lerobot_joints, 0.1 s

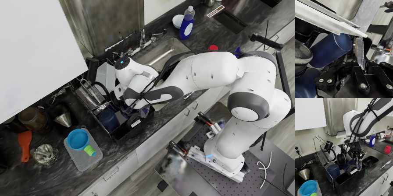R joints 5 1 16 -131 0 119 -92, 419 159 355, -21 -9 -97, -91 -34 23, 17. Camera 69 466 1367, 32 -32 -89, -70 -71 0
{"j1.pos": 4.5, "j2.pos": 0.7, "j3.pos": 16.1, "j4.pos": -131.4, "j5.pos": 0.4, "j6.pos": 118.5, "j7.pos": -91.8, "grip.pos": 20}

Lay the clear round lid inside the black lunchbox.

{"j1.pos": 4.0, "j2.pos": -5.8, "j3.pos": 14.8, "j4.pos": -128.7, "j5.pos": 1.0, "j6.pos": 109.8, "j7.pos": -92.2, "grip.pos": 0}
